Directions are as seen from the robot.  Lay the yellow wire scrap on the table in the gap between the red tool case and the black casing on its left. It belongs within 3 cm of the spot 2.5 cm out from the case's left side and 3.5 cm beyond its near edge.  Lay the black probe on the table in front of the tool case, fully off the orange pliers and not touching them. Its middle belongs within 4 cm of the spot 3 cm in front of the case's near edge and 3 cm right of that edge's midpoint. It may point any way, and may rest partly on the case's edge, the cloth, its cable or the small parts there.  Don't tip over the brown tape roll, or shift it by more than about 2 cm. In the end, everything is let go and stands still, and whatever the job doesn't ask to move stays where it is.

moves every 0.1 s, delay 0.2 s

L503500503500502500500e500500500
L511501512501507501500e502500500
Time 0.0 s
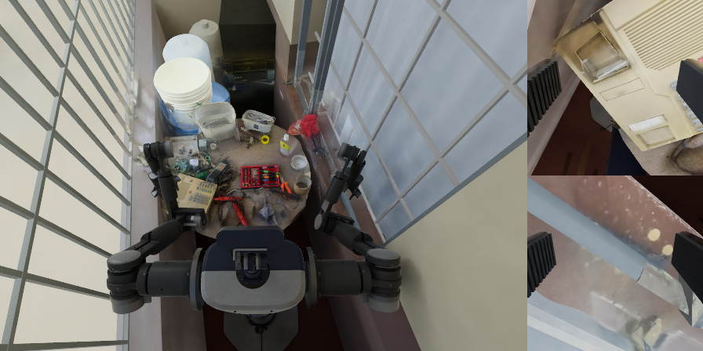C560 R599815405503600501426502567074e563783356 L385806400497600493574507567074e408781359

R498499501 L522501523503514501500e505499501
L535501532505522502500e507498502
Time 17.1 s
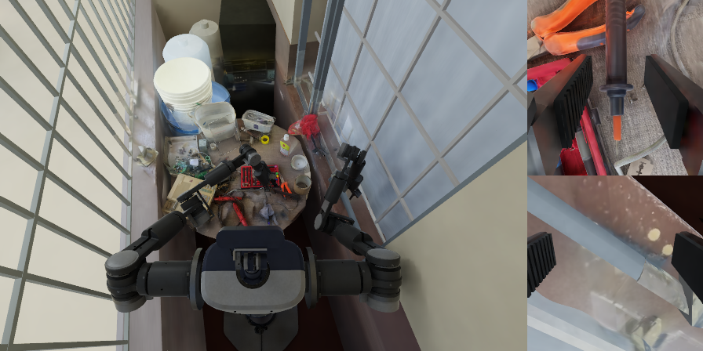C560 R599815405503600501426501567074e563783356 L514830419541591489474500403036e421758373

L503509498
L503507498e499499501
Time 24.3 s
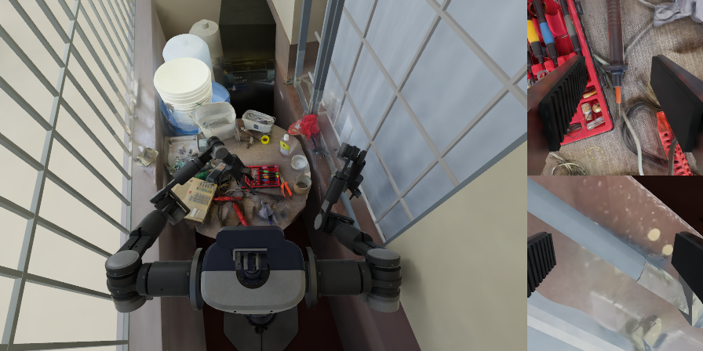C560 R599815405503600501426501567074e563783356 L482817421542590489473501404044e392762375

done
